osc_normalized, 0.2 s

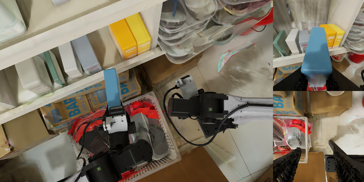R 115 -230 461, 28 0 -96, -1 -100 0, 69. L 182 4 653, 92 -25 -30, -26 -97 2, 30. Camera 56 -10 1558, 15 -6 -99, -40 -92 0

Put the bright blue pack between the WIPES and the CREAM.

[0.000, 0.000, 0.000, 0.000, 0.000, 0.000, -0.49, 0.003, -0.001, -0.002, 0.002, -0.005, 0.013, 1.00]
